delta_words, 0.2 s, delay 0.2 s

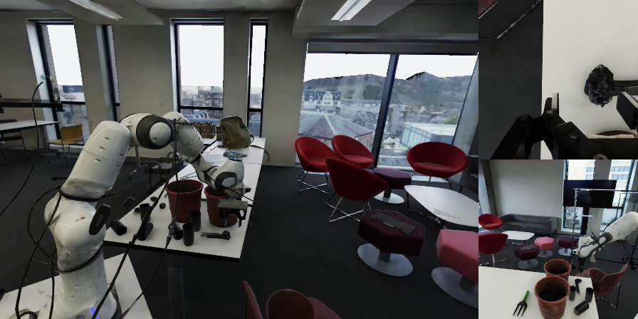R -16 638 1035, -1 100 2, -100 -2 9, 64. Camera 735, 1 28 96, 100 -3 0

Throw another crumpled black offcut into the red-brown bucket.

R left 30 up 1 away 10 tipnear 2 cw 1 tipright 1
